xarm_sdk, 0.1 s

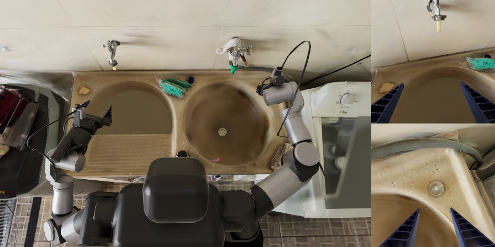R 551 -468 67, 50 -16 -85, -31 -95 0, 55. L 440 322 188, 93 -25 -28, -26 -97 2, 103. Camera 57 -43 1128, 30 -1 -95, -1 -100 1
right.set_servo_cartesian([550.6, -467.7, 67.0, 179.7, -31.5, -17.6])
right.set_gripper_position(455)
left.set_servo_cartesian([439.8, 322.0, 188.1, 176.4, -73.6, -11.5])
left.set_gripper_position(850)

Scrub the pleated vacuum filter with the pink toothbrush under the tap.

right.set_servo_cartesian([523.1, -446.8, 85.9, 179.7, -29.5, -14.1])
right.set_gripper_position(452)
